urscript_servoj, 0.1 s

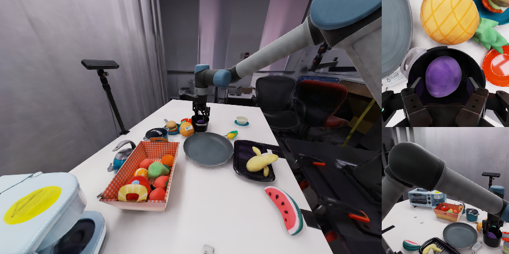R joints -210 -48 79 -120 -90 -84, 691 -243 88, -1 1 -100, 81 -58 -1, 68. Camera 532 434 427, 27 -82 -50, -95 -31 0
servoj([-3.6651, -0.8313, 1.3707, -2.1018, -1.5692, -1.4696])
rq_move(52)

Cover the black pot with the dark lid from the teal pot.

servoj([-3.6647, -0.8518, 1.3567, -2.0718, -1.5692, -1.4691])
